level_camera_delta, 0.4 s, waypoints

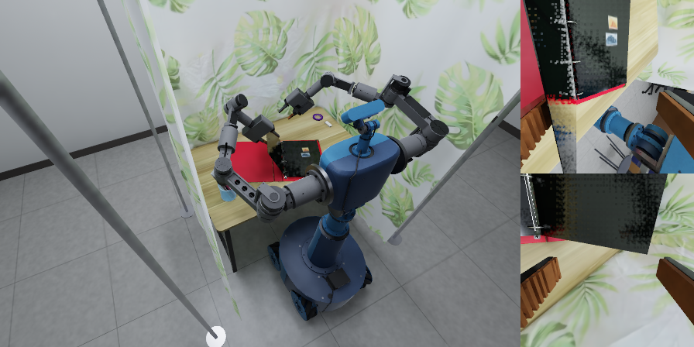R 140 925 1176, -68 73 -5, -72 -68 -11, 68. L 63 946 997, 69 72 8, 72 -69 3, 68. Camera 1166, 0 78 63, 100 0 0

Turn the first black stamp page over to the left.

R514515505503494496500 L486509499499500500501
